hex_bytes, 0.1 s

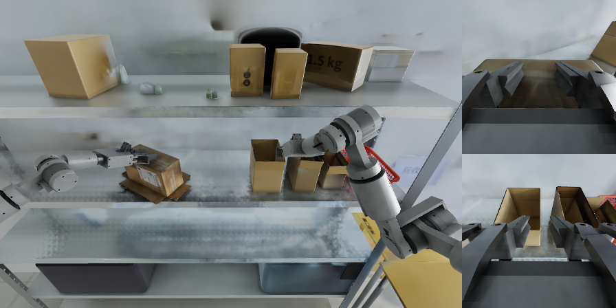R 205 440 662, 0 62 78, 100 0 0, 33. L -340 502 754, 46 42 78, 86 0 -51, 51. Base. Camera 652, 0 55 83, 100 0 0

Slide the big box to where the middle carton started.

8008008008008008008C27F57B67E98008008004D38008007FD
